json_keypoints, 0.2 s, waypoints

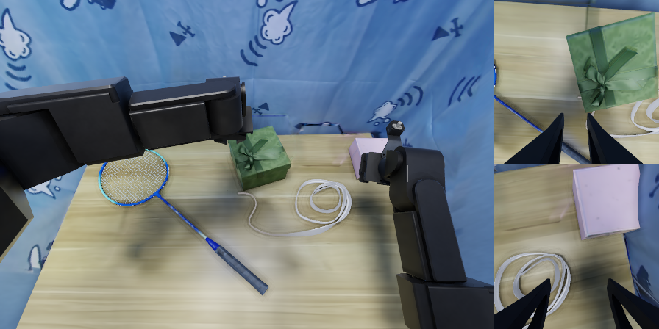R 497 -298 146, 41 -13 -90, -20 -98 5, 60. L 564 66 204, 18 0 -98, 6 -100 1, 25. Base. Camera 218 23 636, 53 1 -85, 0 -100 -1
{"right": {"points": [448.0, -282.1, 254.2, 504.9, -259.1, 143.7, 488.8, -337.2, 148.0]}, "left": {"points": [542.2, 65.1, 321.7, 565.0, 43.3, 203.7, 562.2, 88.0, 203.4]}, "base": [0.0, 0.0, 0.000]}

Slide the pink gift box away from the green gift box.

{"done": true}
